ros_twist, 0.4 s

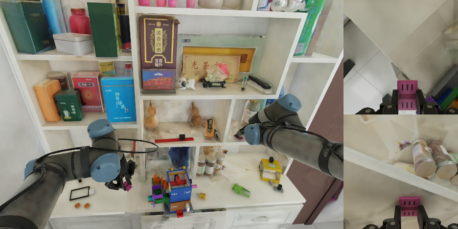R 639 -321 270, 47 27 -84, -49 87 0, 25. L 429 229 185, 11 -16 -98, 73 -65 19, 25. Camera -95 108 817, 86 -9 -50, -8 -100 3

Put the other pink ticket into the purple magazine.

right_twist: {linear: {x: 0.000, y: 0.000, z: 0.000}, angular: {x: 0.00, y: 0.00, z: 0.00}}
right_gripper: {position: 0.000}
left_twist: {linear: {x: -0.005, y: -0.230, z: -0.021}, angular: {x: -0.07, y: 0.16, z: -1.35}}
left_gripper: {position: 0.000}
